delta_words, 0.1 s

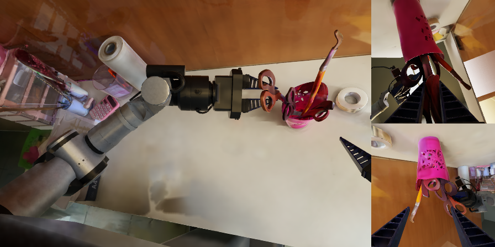R 183 516 128, -54 37 76, -83 -10 -54, 75. L 32 514 238, 94 35 -2, 15 -34 93, 26. Camera 703, -34 88 33, 93 36 0

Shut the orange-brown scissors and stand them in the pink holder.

R right 0 tipaway 0 open 1 L right 2 down 7 near 1 tipaway 0 close 26
